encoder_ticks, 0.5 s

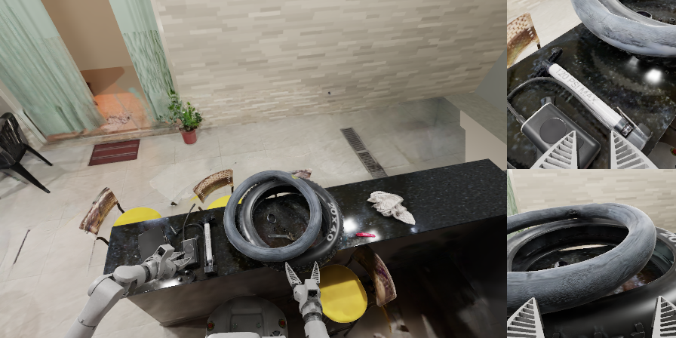R joints -143 5 9 -166 5 -23 7, 359 -264 156, 94 -1 -35, -1 -100 0, 119. L joints 107 62 -53 -144 -76 74 -12, 403 255 166, 54 -38 -75, -59 -81 -2, 31. Camera -57 -53 1269, 67 -1 -75, -2 -100 -1
421,2107,2150,164,2106,1781,2123,119,3260,2751,1447,404,1189,2887,1912,31

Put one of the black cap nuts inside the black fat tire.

421,2107,2150,164,2106,1781,2123,119,3502,2682,1301,375,1364,2823,1736,32
